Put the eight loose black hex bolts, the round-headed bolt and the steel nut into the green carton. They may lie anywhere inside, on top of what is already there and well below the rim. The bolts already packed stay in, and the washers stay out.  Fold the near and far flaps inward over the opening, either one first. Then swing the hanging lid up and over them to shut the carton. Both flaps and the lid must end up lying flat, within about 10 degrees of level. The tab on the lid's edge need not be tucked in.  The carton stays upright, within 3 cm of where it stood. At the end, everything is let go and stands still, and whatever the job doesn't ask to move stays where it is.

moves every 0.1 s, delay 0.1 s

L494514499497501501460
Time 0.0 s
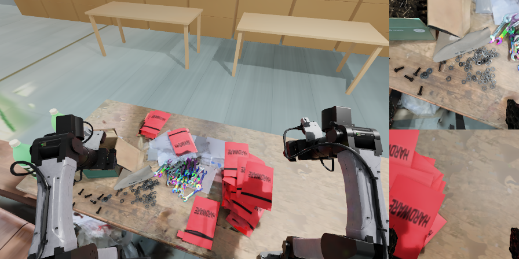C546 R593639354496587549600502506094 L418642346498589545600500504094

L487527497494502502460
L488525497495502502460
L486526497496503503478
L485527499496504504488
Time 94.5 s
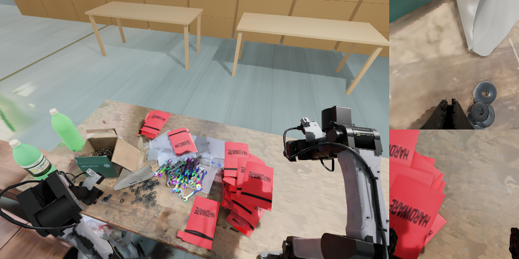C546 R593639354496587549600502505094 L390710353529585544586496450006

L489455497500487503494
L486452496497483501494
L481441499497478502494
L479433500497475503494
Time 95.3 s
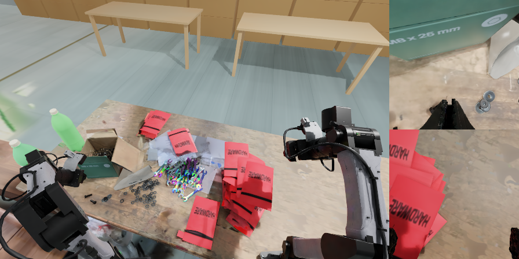C546 R593639354496587549600502505094 L378680358511586550599495487006

L491443513496472498494
L491449517496472498494
L490463522496472496494
L490475525495472495494
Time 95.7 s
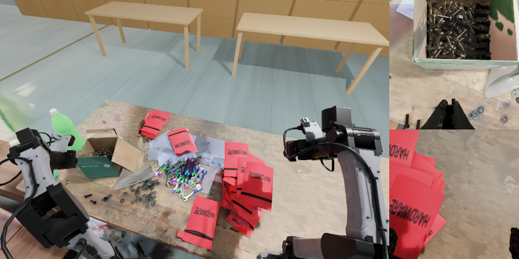C546 R593639354496587549600502505094 L376664365502585552599493508006

L491484529495472495494
L491487533496472496494
L492493535497472497494
L492497536498472498494
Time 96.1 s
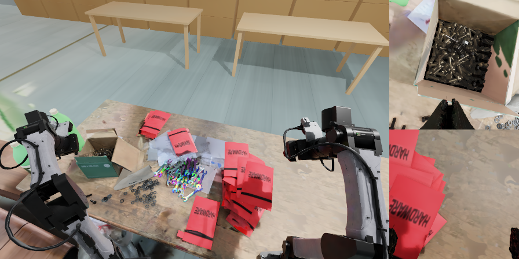C546 R593639354496587549600502505094 L375660378496587549594487531006

L493498522498478500494
L493503522499478500494
L493505524500477500494
L492501522501481502494
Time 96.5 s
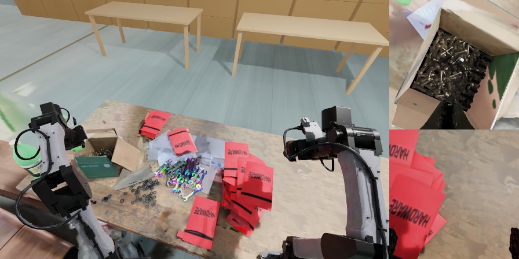C546 R593639354496587549600502505094 L375663388492589545585482550006

L494508525501480502494
L494512526501477502494
L492505522502481503494
L493511524502479503494
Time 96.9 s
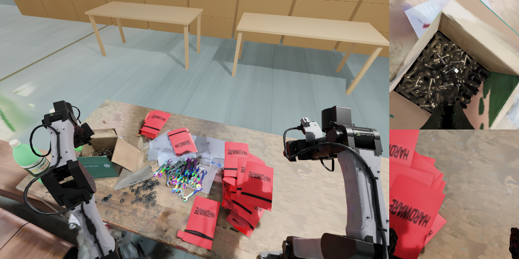C546 R593639354496587549600502505094 L377670396489591540573480566006

L492514524502477503494
L491507520503481504494
L492514519502479504494
L493519516502476504494
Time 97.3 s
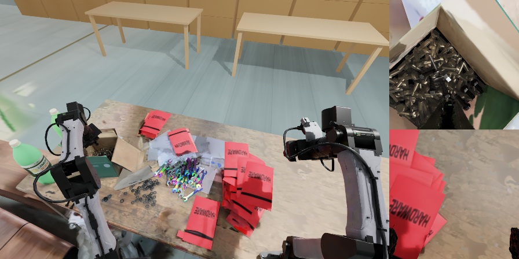C546 R593639354496587549600502505094 L379678400487593535561480576006

L491511514503480505494
L492519510501480504494
L492525505498480504494
L492524503497482504494
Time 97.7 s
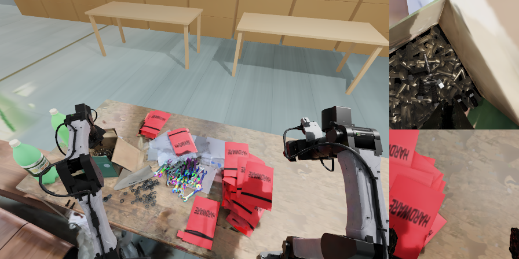C546 R593639354496587549600502505094 L379684403483593531546479586006

L493525500496484504494
L494521498497486504494
L493516496497487505494
L493514497497489506494
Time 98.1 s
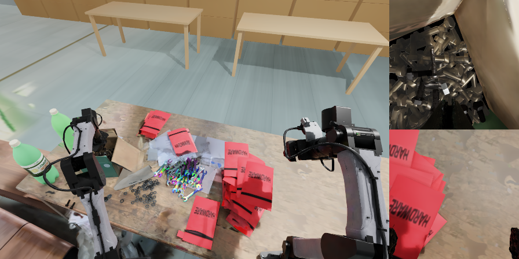C546 R593639354496587549600502505094 L380692402482595524533483593006

L493509499498492506494
L494509498498494506494
L493508497498495506494
L493508497497495506494
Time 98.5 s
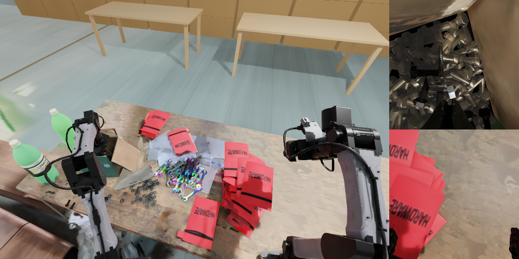C546 R593639354496587549600502505094 L380696401481596520526485595006

L493506497497495506494
L493507497497495506494
L493507496497496506494
L494504496497497507494
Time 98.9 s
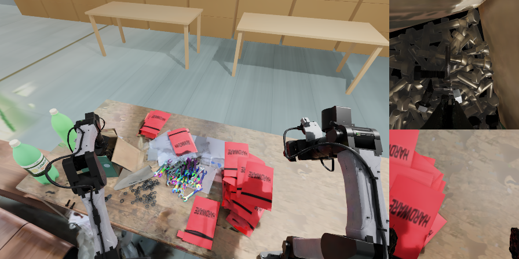C546 R593639354496587549600502505094 L380698400481597518522486597006

L494502497498498507494
L494500498498498507494
L493499500499499507494
L493497500499499507494
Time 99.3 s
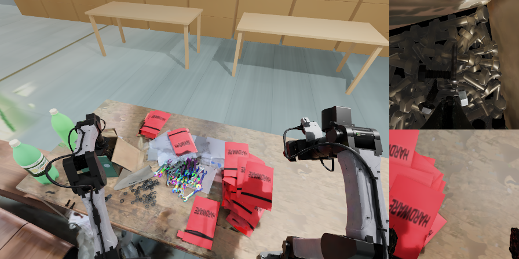C546 R593639354496587549600502505094 L380700399481597516520488597006

L493497500499499507494
L494497500499499506494
L495498500500500505494
L496498500500500503494
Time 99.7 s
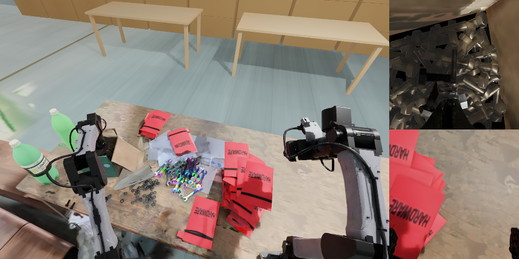C546 R593639354496587549600502505094 L379700400477596515520489597006

L497498500
L498495501
L499495501
L500495501
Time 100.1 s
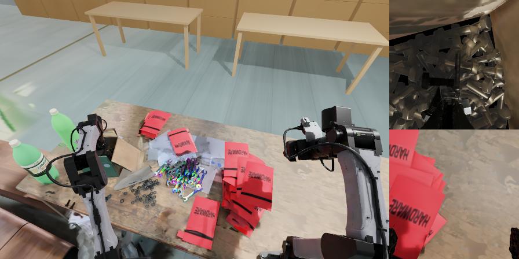C546 R593639354496587549600502505094 L379701399475596514520491597006

L500495501
L500495501
L500496501
L500496501
L500496501501500500528
L500496501501500500528
L500496501501500500520
L500496501
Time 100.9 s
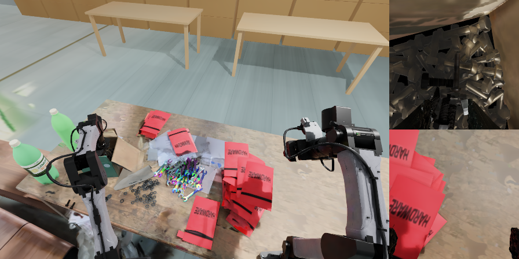C546 R593639354496587549600502505094 L379701399475596515520490597032

L500496501
L500496501
L500496501
L500497500
L500498500
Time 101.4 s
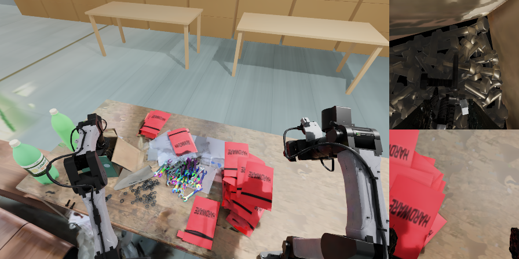C546 R593639354496587549600502505094 L379700400475596515520490597032

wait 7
L501481501502501500500
L502464503504502501500
L503443498505503502500
L505432489504504502500
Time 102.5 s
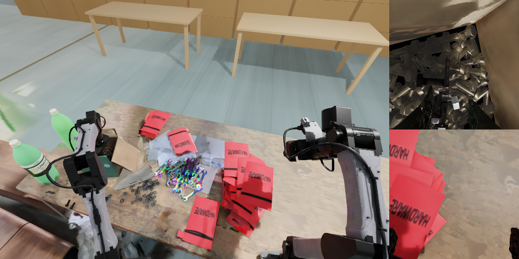C546 R593639354496587549600502505094 L378692402473594520520485597032

L509429474502506501500
L510431463500507501500
L512442450497508499500
L510450444495508499500
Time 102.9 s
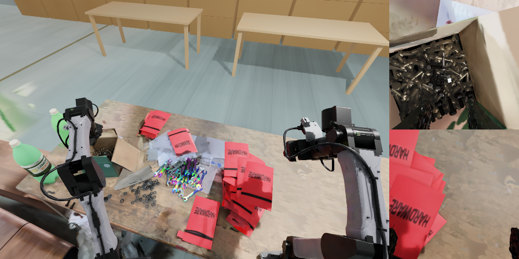C546 R593639354496587549600502505094 L379670397471592527525480595032

L506470442493507498500
L505489443491506497500
L505503450490506496500
L503514456490507496500
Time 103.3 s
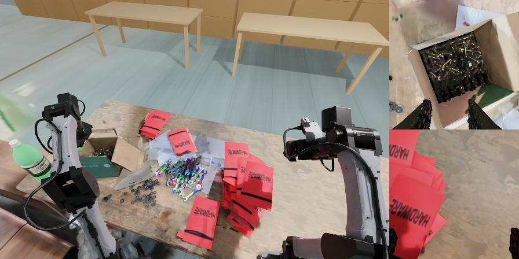C546 R593639354496587549600502505094 L380655379471592527529482594032

L502520458491507496500
L501523460492506496500
L499526467495506497500
L498529473497506498500
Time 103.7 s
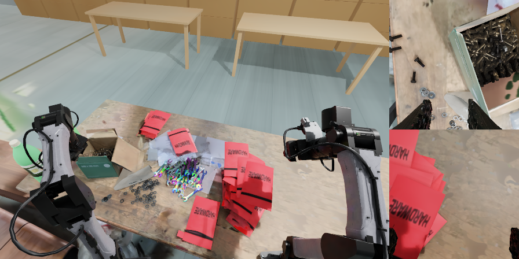C546 R593639354496587549600502505094 L380659363475595518531491594032

L498535475497506498500
L497526486498505498500
L496529491500505499500
L497535492500505499500
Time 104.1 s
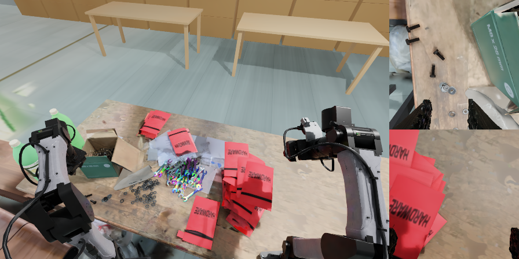C546 R593639354496587549600502505094 L380667353477596514534495594032

L499544485499505498500
L497534491500504499500
L496534496502504500500
L497538499502504500500
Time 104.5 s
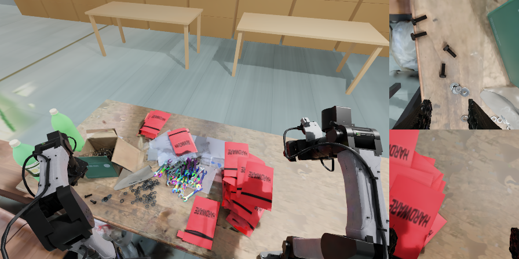C546 R593639354496587549600502505094 L380677348479597511536497593032

L499546495501504499500
L498538497501503499500
L497538500502503500500
L497539502503504500500
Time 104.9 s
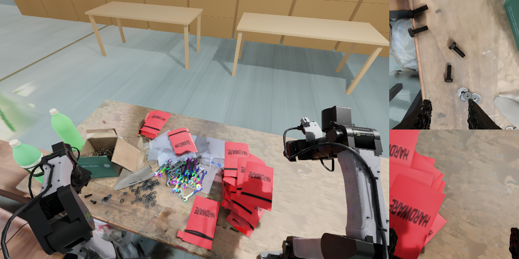C546 R593639354496587549600502505094 L380689345480598510538499593032

L499546500502504500500
L499547500502504500500
L499545502502504500500
L498538503502503500500
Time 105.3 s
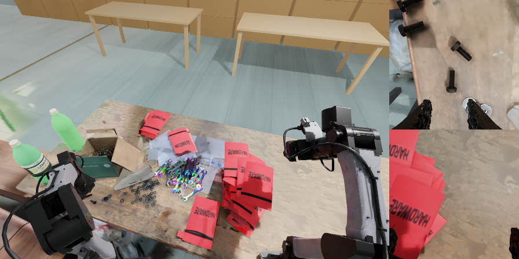C546 R593639354496587549600502505094 L381701343479597511540498591032

L498536503499502498500
L499536502497502496500
L501537500495502494500
L503534497495502494500
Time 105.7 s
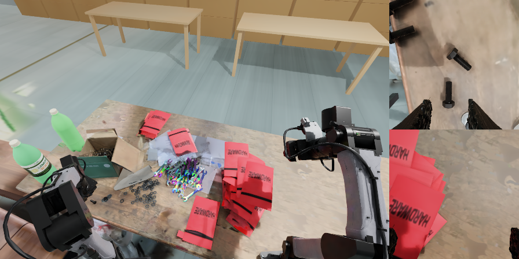C546 R593639354496587549600502505094 L380707345479597512541498591032

L504530496495501494500
L504528496496501495500
L504529495495501494500
L505529495495501494500
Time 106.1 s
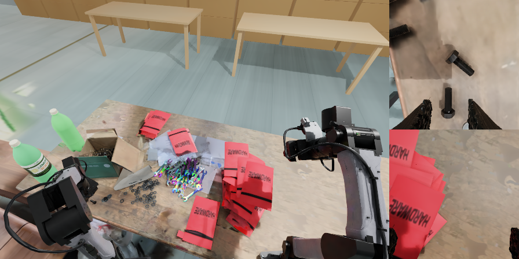C546 R593639354496587549600502505094 L379709345480597511541498591032

L505529495495501494500
L505525495496501495500
L504522496497501495500
L505520495497501495500
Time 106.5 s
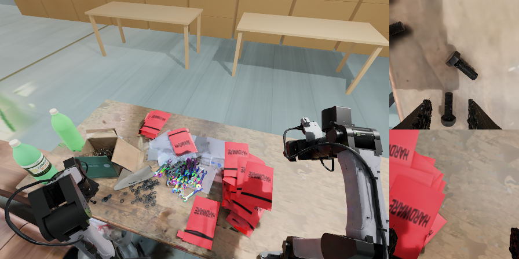C546 R593639354496587549600502505094 L379712345481598509541500591032

L505520495496501495500
L505520495496501495500
L505519495496501496500
L505515496497501496500
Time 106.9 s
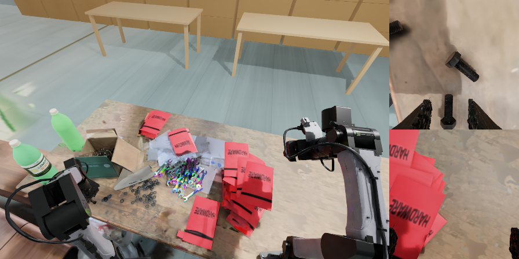C546 R593639354496587549600502505094 L380714345483598507541500591032

L503509497
L503505497
L502504497
L502503497
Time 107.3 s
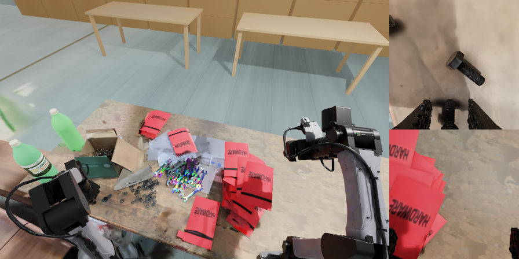C546 R593639354496587549600502505094 L380717344485599506542501591032

L501501499
hold
L501501499
L501501499
L501501499
hold
L501501499
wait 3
L501501499500500500473
L501501499500500500473
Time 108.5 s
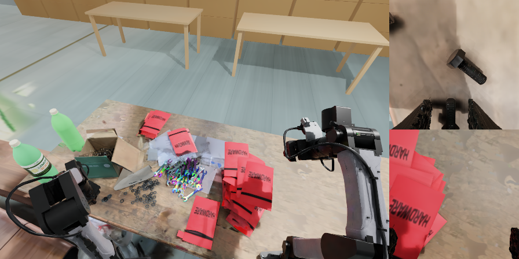C546 R593639354496587549600502505094 L380717344485599506542501591026

L501501498500500500488
L501501498
L501501498
L501501498
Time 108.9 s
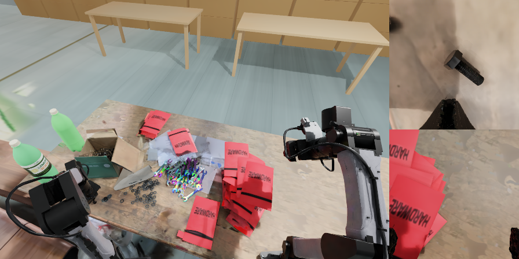C546 R593639354496587549600502505094 L380717344485599507542500591007

L501495498501500501493
L501489498502500503493
L501476499506500505494
L500463499509500508494
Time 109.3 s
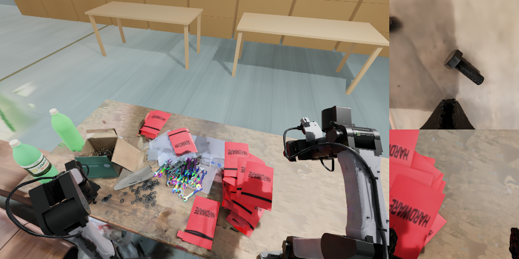C546 R593639354496587549600502505094 L381717343485599507542500591006

L497451504509499508494
L493443510509498507494
L492435513507497506494
L491426515507496505494
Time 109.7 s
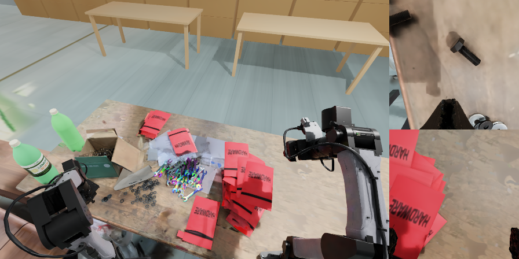C546 R593639354496587549600502505094 L381709343482598512542497591006

L492415518507495505494
L496409519508495505494
L500410522507495504494
L504414522507494503494
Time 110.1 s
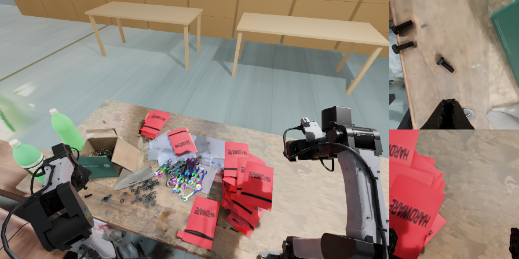C546 R593639354496587549600502505094 L377688350478596517540493591006

L504423527506493502494
L503436532505492501494
L502457534504491500494
L501469533503491500494
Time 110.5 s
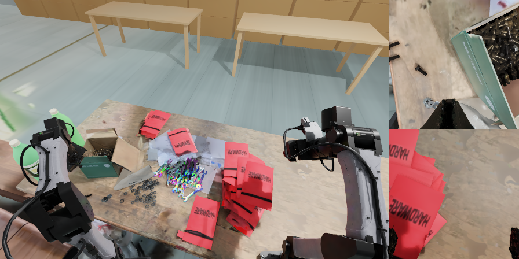C546 R593639354496587549600502505094 L378664365475593526537485591006

L499474529504491501494
L496480532505490502494
L494485535506490503494
L493489539506490503494
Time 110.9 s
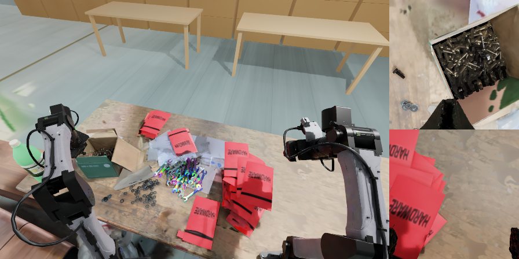C546 R593639354496587549600502505094 L378662375476593527533482593006

L493497540506491503494
L492503538506491503494
L492506537506491504494
L492499530507492505494
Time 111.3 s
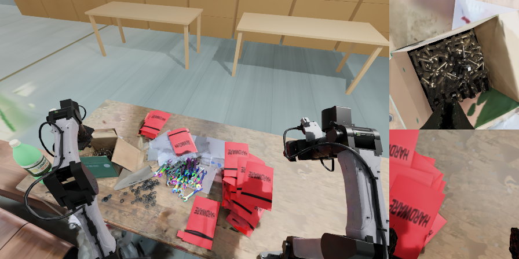C546 R593639354496587549600502505094 L377667387476593527527480594006

L491500531508492505494
L491503532509492505494
L489508538509491505494
L491505533509492505494
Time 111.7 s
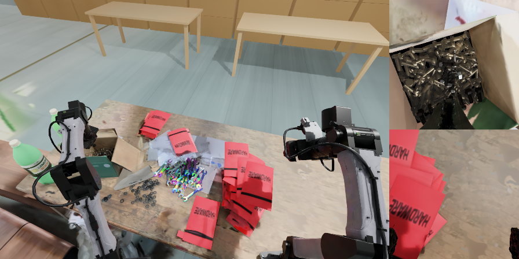C546 R593639354496587549600502505094 L377676395476594526522479595006

L493509531508493505494
L494511527507493505494
L494518528506492505494
L495517522504493504494
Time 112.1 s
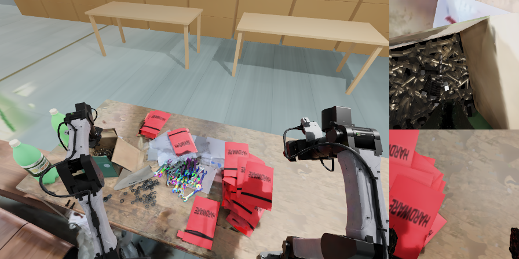C546 R593639354496587549600502505094 L377682401475593527518477596006

L497521515502494504494
L498517509501495504494
L498514507501495504494
L497509509502496504494
